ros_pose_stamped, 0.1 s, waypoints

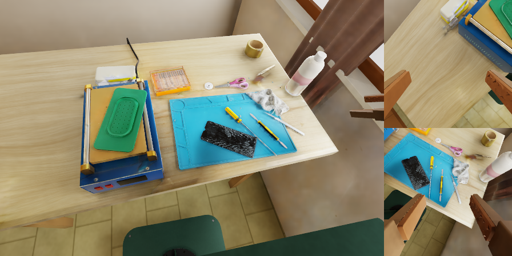R 337 -387 239, 58 24 -78, 50 -86 11, 43. L 444 317 283, 43 -18 -88, -65 -74 -17, 72. Base. Head -11 60. Camera 190 -10 489, 48 -15 -86, -17 -98 8
right_pose: {position: {x: 0.3368, y: -0.3867, z: 0.2391}, orientation: {x: -0.906, y: -0.264, z: -0.329, w: 0.036}}
right_gripper: {position: 0.0433}
left_pose: {position: {x: 0.4444, y: 0.3170, z: 0.2827}, orientation: {x: 0.900, y: -0.362, z: 0.242, w: 0.003}}
left_gripper: {position: 0.0720}
base: {forward: 0.0000, left: 0.0000, turn_left: 0.000}
head: {pan: -0.193, tilt: 1.048}

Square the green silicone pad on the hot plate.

right_pose: {position: {x: 0.3409, y: -0.3564, z: 0.2094}, orientation: {x: -0.890, y: -0.357, z: -0.281, w: 0.049}}
right_gripper: {position: 0.0320}
left_pose: {position: {x: 0.4466, y: 0.2398, z: 0.2607}, orientation: {x: 0.851, y: -0.504, z: 0.151, w: 0.004}}
base: {forward: -0.0008, left: -0.0007, turn_left: 0.000}
head: {pan: -0.193, tilt: 1.039}
